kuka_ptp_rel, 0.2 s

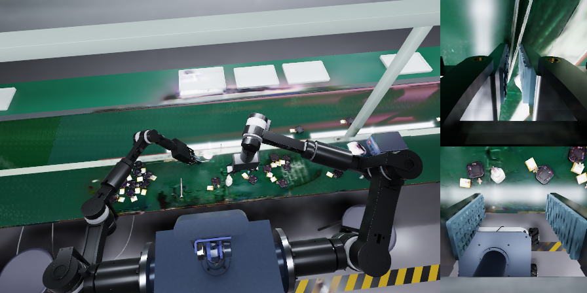R joints 23 65 -92 98 93 67, 387 -131 255, 24 1 -97, 1 -100 0, 56. L joints 13 87 -25 67 -63 66, 597 63 24, 9 -49 -87, 98 18 0, 9. Camera -119 -17 1246, 54 -3 -84, -10 -99 -3

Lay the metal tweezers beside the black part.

R: GRIP(59.4)
L: GRIP(0.0)
